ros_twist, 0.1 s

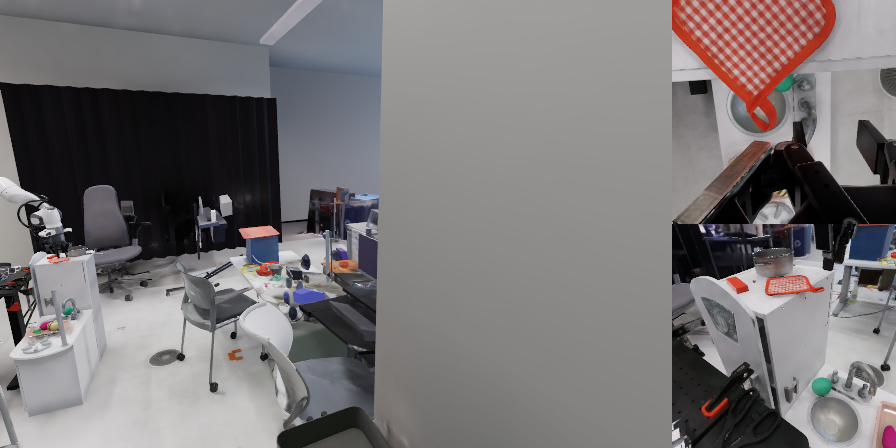R 607 -159 54, 6 7 -100, 100 -1 6, 42. Camera 1527 -2984 790, 36 91 -22, 93 -36 0

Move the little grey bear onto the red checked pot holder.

twist: {linear: {x: 0.015, y: 0.122, z: 0.051}, angular: {x: -0.09, y: 0.13, z: 0.32}}
gripper: {position: 0.042}
